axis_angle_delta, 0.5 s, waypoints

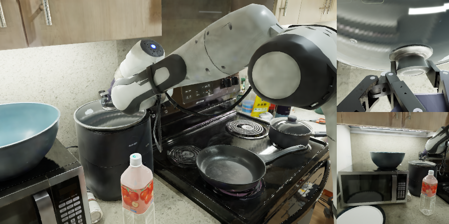R 787 -165 301, 73 -18 -66, 25 97 2, 47. Camera 138 440 619, 50 -78 -39, -84 -54 0

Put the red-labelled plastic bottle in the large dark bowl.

position: 0.0 -0.3 -0.4; rotation: 0.11 0.99 0.02 0.4; gripper: 7.8
